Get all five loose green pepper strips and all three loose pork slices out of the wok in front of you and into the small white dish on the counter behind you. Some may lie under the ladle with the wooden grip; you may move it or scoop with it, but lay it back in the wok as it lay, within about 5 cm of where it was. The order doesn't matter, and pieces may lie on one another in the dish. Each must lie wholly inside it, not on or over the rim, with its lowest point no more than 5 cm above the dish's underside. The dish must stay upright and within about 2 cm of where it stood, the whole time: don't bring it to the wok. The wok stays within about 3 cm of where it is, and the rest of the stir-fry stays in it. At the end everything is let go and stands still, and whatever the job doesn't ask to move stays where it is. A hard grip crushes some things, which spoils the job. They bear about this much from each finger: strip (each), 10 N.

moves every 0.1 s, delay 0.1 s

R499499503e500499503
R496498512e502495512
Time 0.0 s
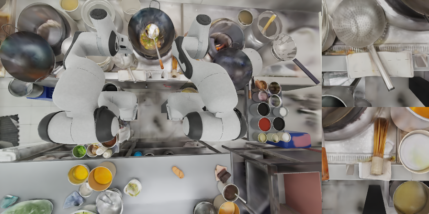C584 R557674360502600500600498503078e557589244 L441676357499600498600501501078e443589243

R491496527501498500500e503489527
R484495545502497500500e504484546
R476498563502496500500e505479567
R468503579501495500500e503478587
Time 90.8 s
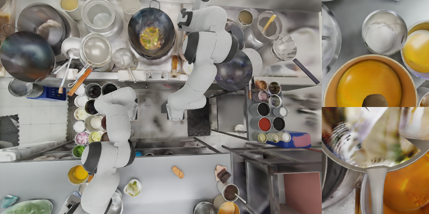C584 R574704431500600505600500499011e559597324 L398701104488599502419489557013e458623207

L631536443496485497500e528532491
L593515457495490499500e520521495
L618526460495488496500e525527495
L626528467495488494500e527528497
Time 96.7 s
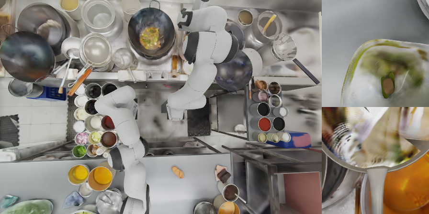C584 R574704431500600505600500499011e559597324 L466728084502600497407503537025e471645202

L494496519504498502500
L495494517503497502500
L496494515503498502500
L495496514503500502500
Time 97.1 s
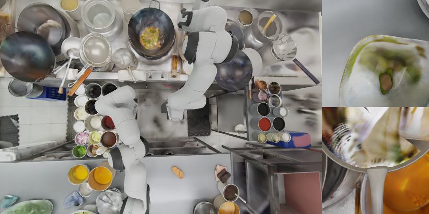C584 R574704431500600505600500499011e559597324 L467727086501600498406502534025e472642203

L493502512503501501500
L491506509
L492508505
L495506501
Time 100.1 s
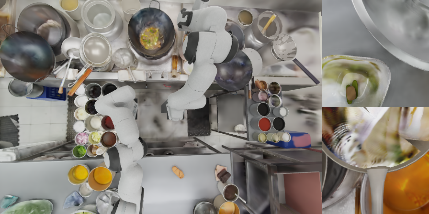C584 R574704431500600505600500499011e559597324 L437715085491599495409494541025e467637203

L410444530500503504500e484461513
L374426553500507506500e478451520
L412446547501505503500e486460518
L367424579501509504500e476449525
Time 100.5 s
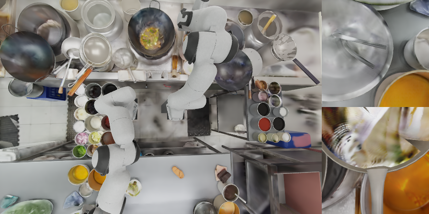C584 R574704431500600505600500499011e559597324 L406698091484598493413489548025e460628204

L405445566501506502500e482459522
L365426607501511502500e472447532
L408448586501507499500e480458528
L377435633501512498500e471448539
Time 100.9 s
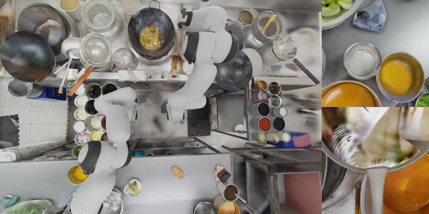C584 R574704431500600505600500499011e559597324 L362674113475597494421483559025e451617210

L419457604500508496500e480460533
L396450655500513495500e472452546
L435469617499509494500e481462538
L422470668498513491500e474456551
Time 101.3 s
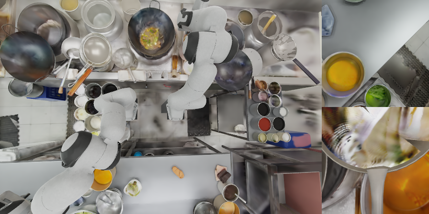C584 R574704431500600505600500499011e559597324 L329657149473596498431482570025e442606218

L454485624497508491500e482466542
L449490671496512488500e477461555
L473500624496508489500e484470544
L476509664494511487500e480467557
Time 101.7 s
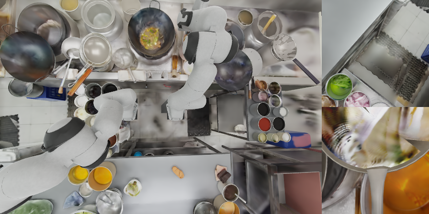C584 R574704431500600505600500499011e559597324 L310650187476597500440486579025e436599227

L492513616494506489500e487475546
L500525649491509486500e485473557
L508524602492505488500e490480545
L518536627490507486500e488480554
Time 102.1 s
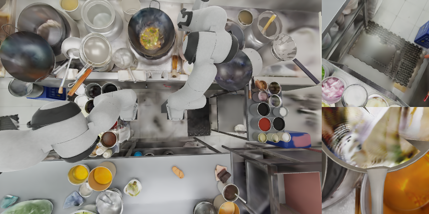C584 R574704431500600505600500499011e559597324 L302651234485599497451495587025e430591241

L529545633488508485500e488481559
L528540601490505487500e491486548
L535545594488504487500e492487550
L536544572488502488500e494490545
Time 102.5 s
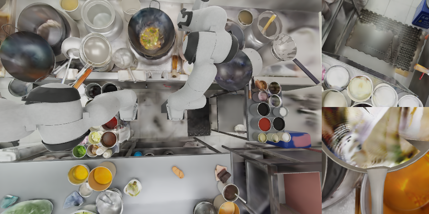C584 R574704431500600505600500499011e559597324 L307659270493599490461506592025e427587253

L533538553491501490500e496493534
L525529530493499493500e498496523
L517520511495497495500
L512515499498496496500
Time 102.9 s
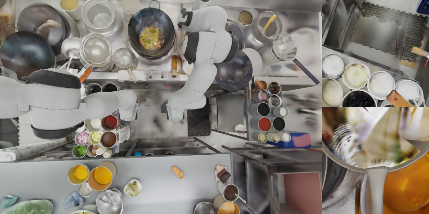C584 R574704431500600505600500499011e559597324 L312665284498599483465515593025e426585261

L511513496499496496500
L511512496499496496500
L511512497499497496500
L510511498498497497500
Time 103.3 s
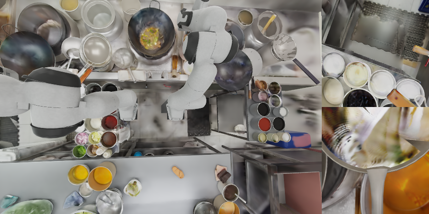C584 R574704431500600505600500499011e559597324 L313666283500599484464515592025e425585262

L507508500498498498500
L504505501
L501501501
hold
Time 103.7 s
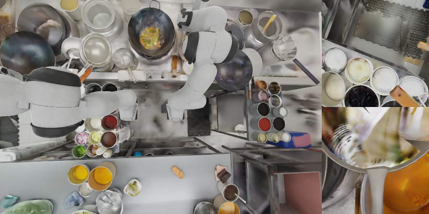C584 R574704431500600505600500499011e559597324 L315669283502598482463517591025e426585262

hold
hold
L499498500
L499498500
L499498500
L499498500
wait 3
